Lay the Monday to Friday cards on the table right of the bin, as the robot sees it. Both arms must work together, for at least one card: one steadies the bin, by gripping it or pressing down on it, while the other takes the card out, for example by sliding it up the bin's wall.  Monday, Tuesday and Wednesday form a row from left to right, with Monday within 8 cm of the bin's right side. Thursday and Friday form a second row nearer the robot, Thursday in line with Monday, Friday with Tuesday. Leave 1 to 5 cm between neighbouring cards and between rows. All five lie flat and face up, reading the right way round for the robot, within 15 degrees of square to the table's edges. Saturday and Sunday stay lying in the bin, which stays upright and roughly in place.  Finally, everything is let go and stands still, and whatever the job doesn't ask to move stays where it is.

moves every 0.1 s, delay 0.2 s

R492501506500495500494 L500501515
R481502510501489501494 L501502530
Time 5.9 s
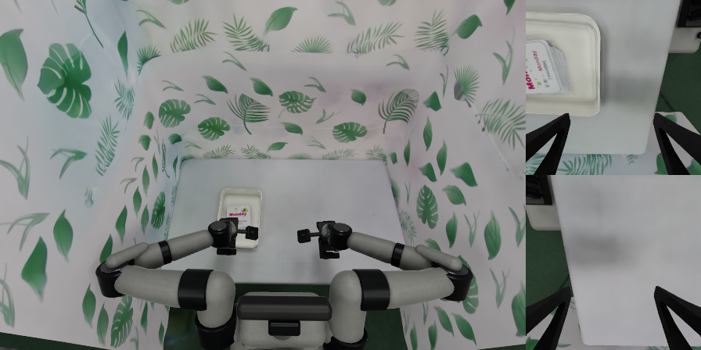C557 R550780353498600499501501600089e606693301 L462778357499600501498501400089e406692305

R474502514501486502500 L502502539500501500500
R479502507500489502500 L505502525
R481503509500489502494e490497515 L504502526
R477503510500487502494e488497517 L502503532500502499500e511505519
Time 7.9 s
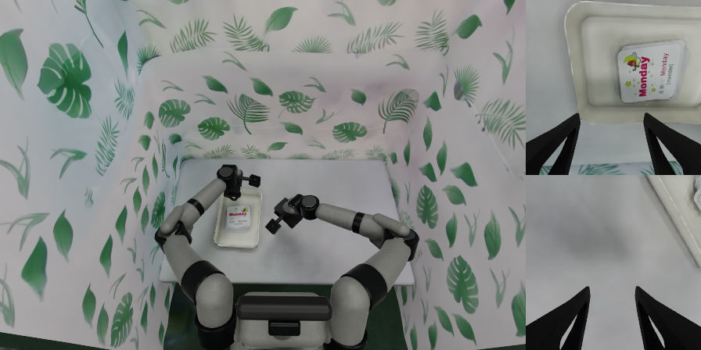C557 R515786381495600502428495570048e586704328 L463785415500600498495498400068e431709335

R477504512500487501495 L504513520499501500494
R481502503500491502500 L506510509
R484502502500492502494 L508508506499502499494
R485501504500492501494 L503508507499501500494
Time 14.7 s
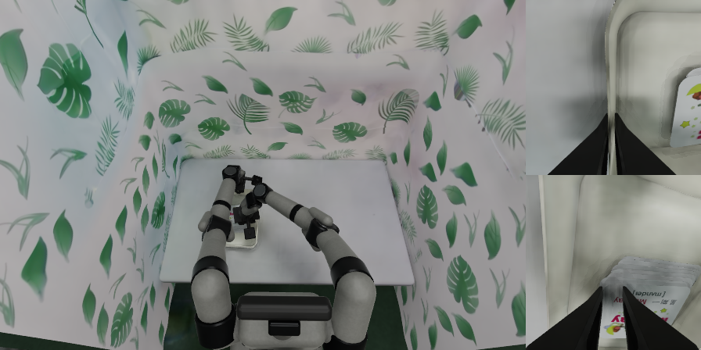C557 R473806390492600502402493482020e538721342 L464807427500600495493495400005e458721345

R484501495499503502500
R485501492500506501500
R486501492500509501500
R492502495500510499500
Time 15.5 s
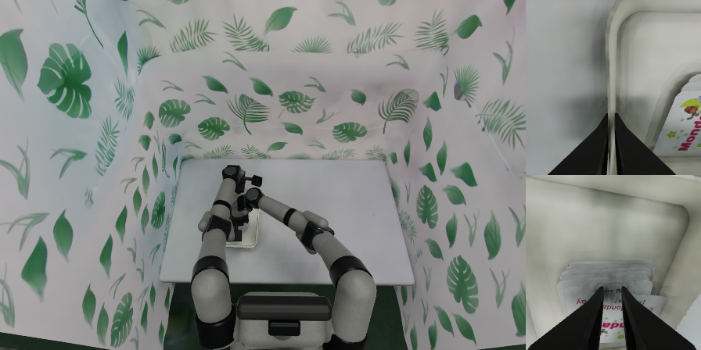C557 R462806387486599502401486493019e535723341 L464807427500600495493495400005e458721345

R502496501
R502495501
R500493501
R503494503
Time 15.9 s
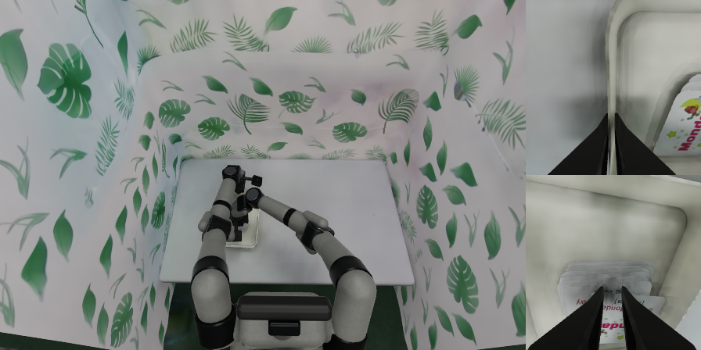C557 R461805386486599501401486493019e535723341 L464807427500600495493495400005e458721345

R504493502503501500500
R504492501504501502500
R504492501509503503500
R504492502514505504500
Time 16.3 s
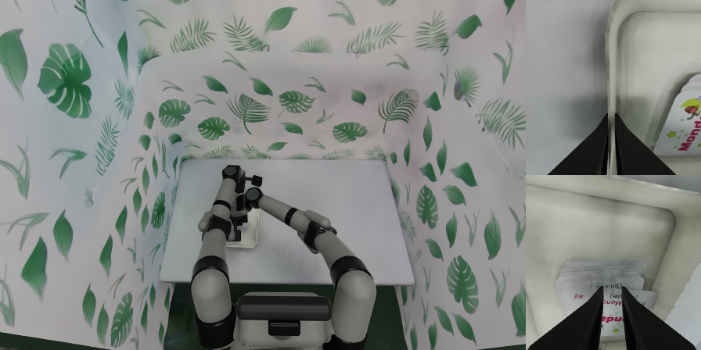C557 R461802386484599503402484492019e538723341 L464807427500600495493495400005e458721345

R501491499517506506500
R502492502517508506500
R502493502511511505500
R501494501505513504500
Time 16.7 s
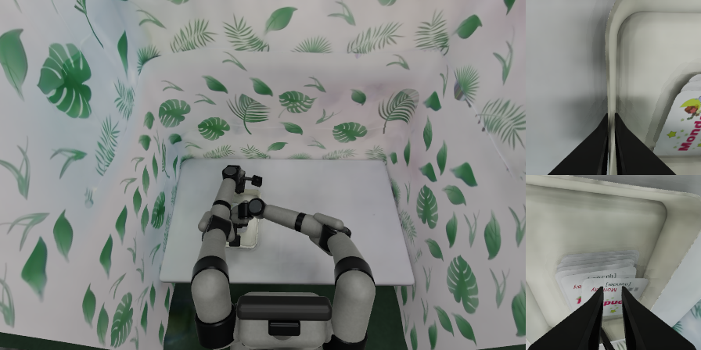C557 R460798386478595523402479495019e549725340 L464807427500600495493495400005e458721345

R500495500501512507500
R500496499500510509500
R500496500500503513500
R498495500501496516500
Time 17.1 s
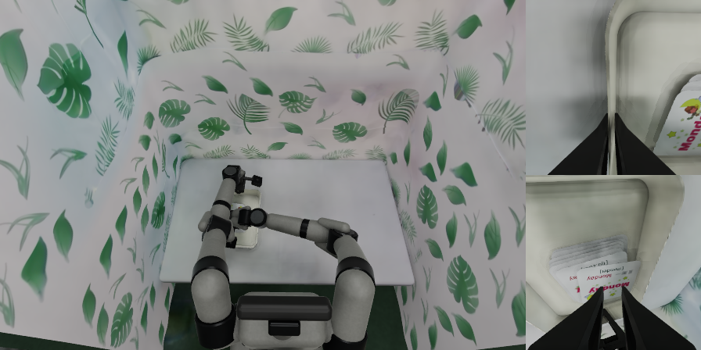C557 R459795387474591533405470507019e555727338 L464807427500600495493495400005e458721345

R498496500501496516500
R497495501500499514500
R494496498499499514494
R493497499499499514494
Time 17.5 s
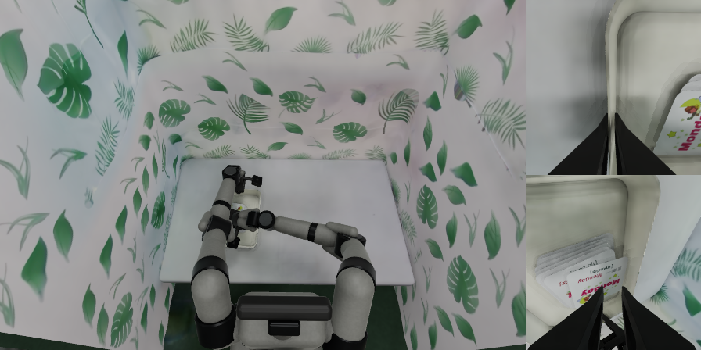C557 R458793387455583534413451505019e560730335 L464807427500600495493495400005e458721345

R496500499499500510490
R497501499499500506492
R498500500500500502495
R501500501
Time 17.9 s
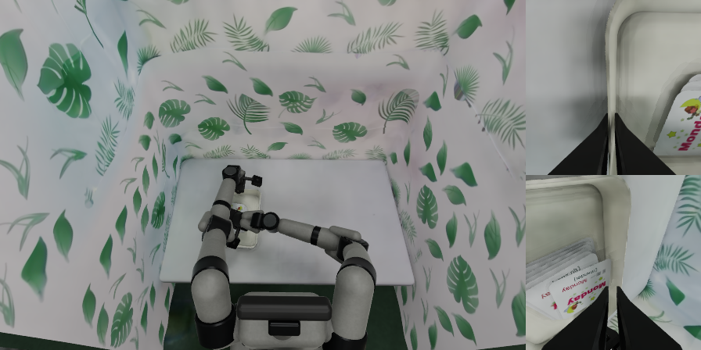C557 R454792386441574533423437504005e562733333 L464807427500600495493495400005e458721345

R508490500500500502500
R514479499500500505500
R522473499500501507500
R527471499501501507500
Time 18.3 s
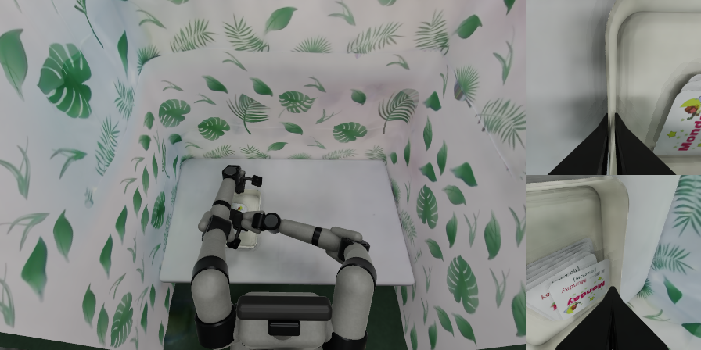C557 R455790385439572532425434504000e565733332 L464807427500600495493495400005e458721345

R519483500500501504500
R510495503
R502499502
hold
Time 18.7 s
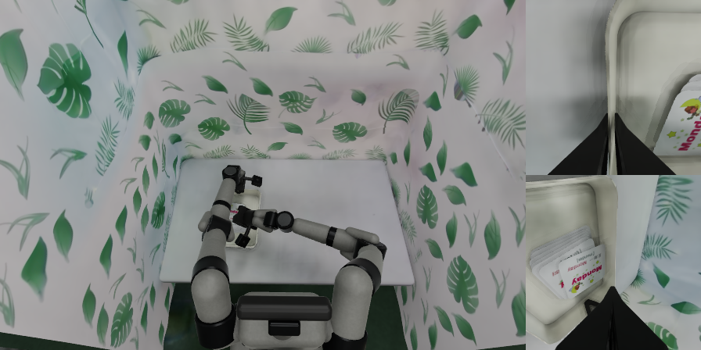C557 R463782384433567533430429504000e574730330 L464807427500600495493495400005e458721345

hold
R500498501
hold
hold
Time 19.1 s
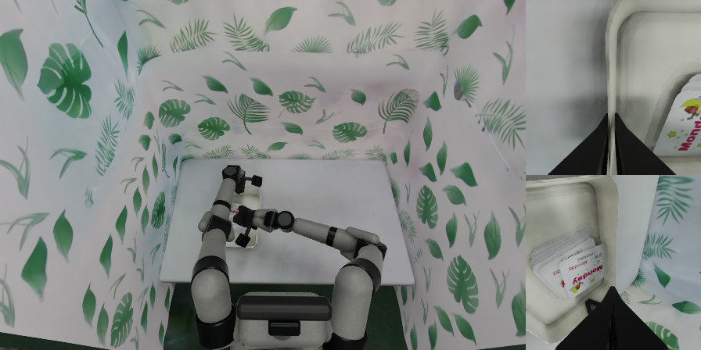C557 R463782385434567533430429504000e574730330 L464807427500600495493495400005e458721345

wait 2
R495509511498498494509
R491518522495496488509
R488515525496496488508
R485513521496496489507
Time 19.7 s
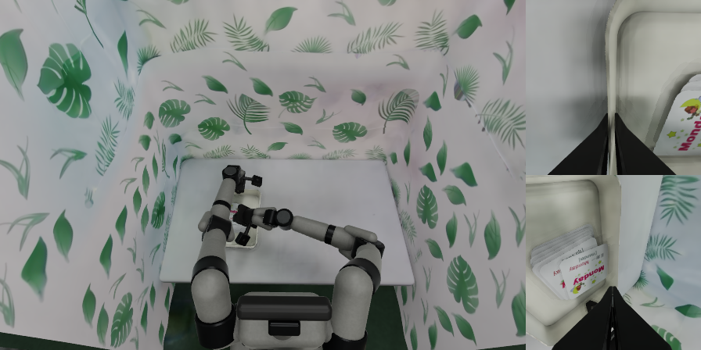C557 R463785387436571530427432505004e571729332 L464807427500600495493495400005e458721345

R485520519495495488507
R490514515496497492500
R490513511497497494505
R490518512497496492500
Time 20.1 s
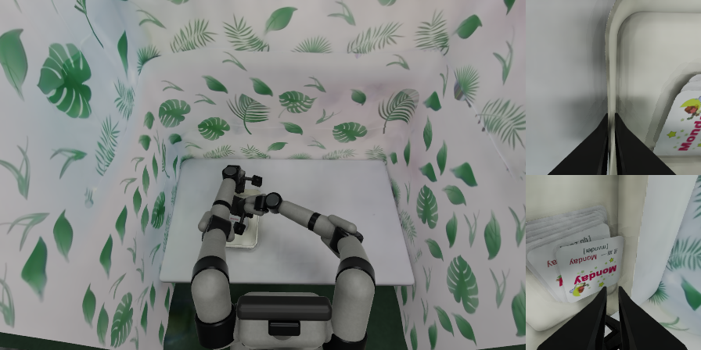C557 R459792397447582522417444506013e555727338 L464807427500600495493495400005e458721345

R494525513498498492500
R490521504499497496500
R491520498
R495524496
